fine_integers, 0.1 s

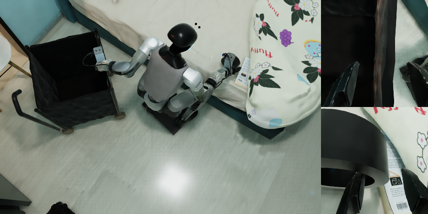R 379 -198 521, 89 -12 -44, 8 -91 42, 47. L -214 375 557, 26 49 -83, 89 -45 1, 63. Camera -557 -491 2068, 25 26 -93, 72 -70 -1
37946,-19781,52061,23838,4128,14418,4735,-21427,37531,55681,-23469,-14475,-7203,6310

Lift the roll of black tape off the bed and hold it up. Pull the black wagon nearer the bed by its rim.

38239,-19583,51883,23960,4038,14539,4670,-21214,37451,55087,-23662,-14345,-7158,6194
